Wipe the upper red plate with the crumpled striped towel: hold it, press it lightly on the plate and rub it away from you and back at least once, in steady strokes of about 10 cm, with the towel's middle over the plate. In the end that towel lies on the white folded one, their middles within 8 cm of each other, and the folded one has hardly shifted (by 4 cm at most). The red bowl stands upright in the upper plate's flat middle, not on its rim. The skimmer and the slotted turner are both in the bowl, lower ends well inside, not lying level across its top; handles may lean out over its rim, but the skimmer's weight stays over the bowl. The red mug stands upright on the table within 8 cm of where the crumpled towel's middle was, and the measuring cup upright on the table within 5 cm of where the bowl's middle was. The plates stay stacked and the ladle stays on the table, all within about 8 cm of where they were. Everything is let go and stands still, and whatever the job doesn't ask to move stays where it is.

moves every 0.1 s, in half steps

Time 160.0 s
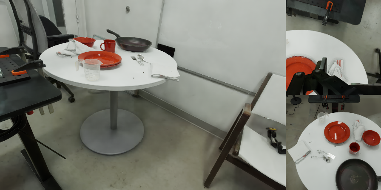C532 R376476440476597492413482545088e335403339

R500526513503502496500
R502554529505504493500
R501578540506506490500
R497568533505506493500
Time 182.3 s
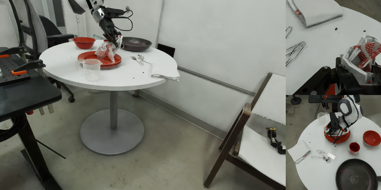C532 R470564465561566456448492415034e393437417

R430498424
R428498421
R429500420504496503490
R440500428504496503490
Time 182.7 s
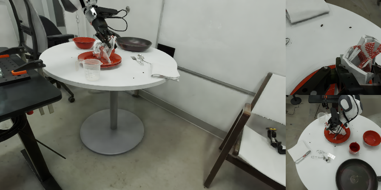C532 R461565456560566455447492416034e390431414

R451498435504496503490
R483496468
R509496500
R531498529
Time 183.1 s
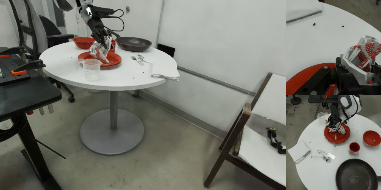C532 R458564452561566456447492416034e388429412

R545500549
R554504562502496504490
R558512569
R558516569
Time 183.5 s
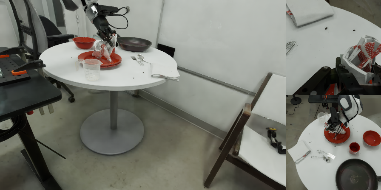C532 R465562460562566458448494415034e390431414

R558518569
R551516561
R545514553
R518510520
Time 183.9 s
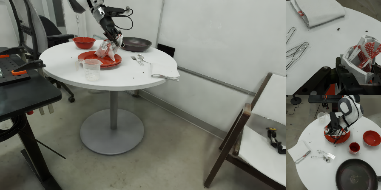C532 R471563467562567458449494414034e392437417

R493508490
R468506463
R453504446
R440500430
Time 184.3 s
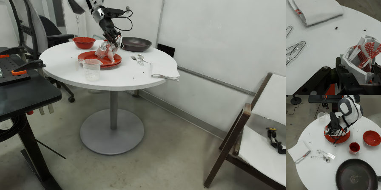C532 R470565466561566457448493415034e392437417

R433498422
R432496421
R434498420
R445498427
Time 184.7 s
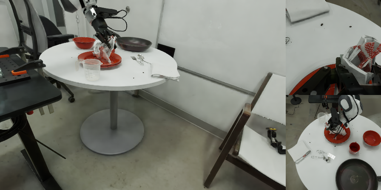C532 R461565456560566456447492416034e389431414

R453496434
R470480453
R480466468
R495440482504496503490
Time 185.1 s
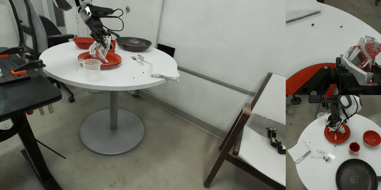C532 R457563451561566455447492416034e387427412

R505416488504496503490
R520400491502496504490
R533392489503498505490
R524418485501500506490
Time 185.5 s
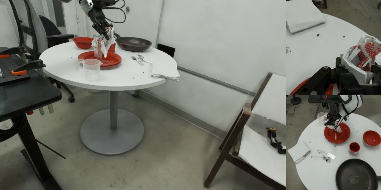C532 R461553452562565457448493415034e384422408

R511446483501500506490
R498474483499500507490
R489492483499500507490
R489496483499500507490
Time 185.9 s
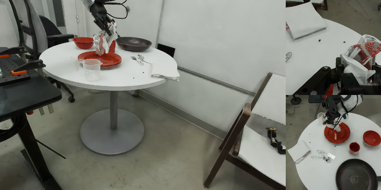C532 R463547452562566457448493415034e383419405

R490494485501500506490
R493490488
R496490493
R498492496
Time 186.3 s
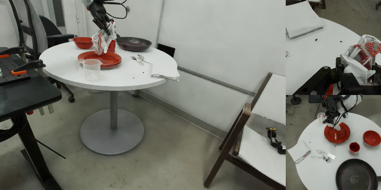C532 R462546450561566457448492415034e382418404

hold
R499504503
R501506502
R502506504
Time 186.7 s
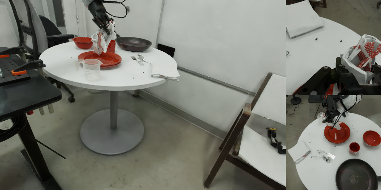C532 R462546450561567458449492415034e382417403

R502504504
R502504504
R502504504
R502504504
R502504504
R502504504
R505480502511512503490
R510456501522524506490
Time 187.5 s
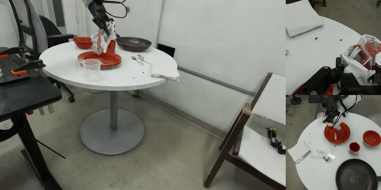C532 R461546449559569458447494416034e382417402

R525446500532534508490
R540440499537538510490
R558462494538538511490
R571486489538538511490
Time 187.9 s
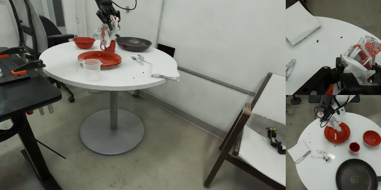C532 R467540449547579461431505428034e383414398

R581510486538538511490
R588524486535538511490
R593534491536538512490
R596542496536538512490
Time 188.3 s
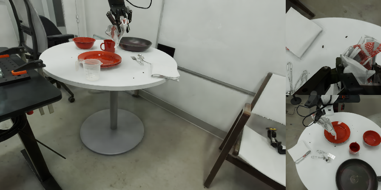C532 R479541445535589470418513445034e389416394

R598546500536538512490
R598548501536540512490
R598550504536538512490
R594554506536538512490
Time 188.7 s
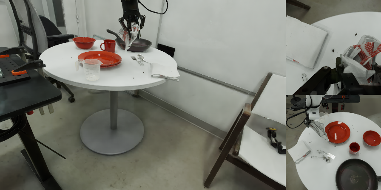C532 R492546442525595481408517466034e398422392

R591558508536538512490
R590560511537538514490
R590564511539538513490
R591564512539538513490
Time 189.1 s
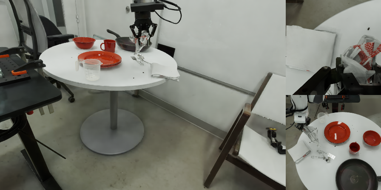C532 R505554439517598495402516489034e408430389

R590566511539538513490
R591566512539536513490
R590568515542536514490
R590568515542538514490
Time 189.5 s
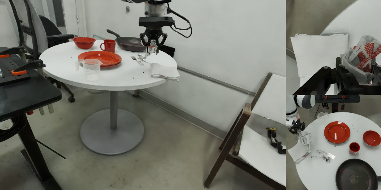C532 R516562437512599511401510512034e417440383

R584572516543538513490
R576570518541536512490
R555558522532526508490
R540554524521514505490
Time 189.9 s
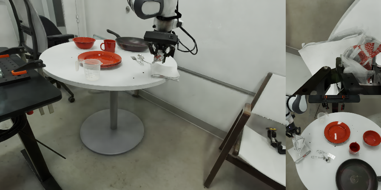C532 R526571435510596525405502530034e424452378

R529548528513506502490
R522544529508500502490
R517540527505500502490
R515532524
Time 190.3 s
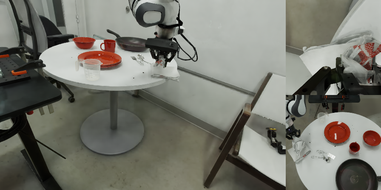C532 R528576436510596527405501532034e426458378

R511528521
R510526522
R505526522
R502526521
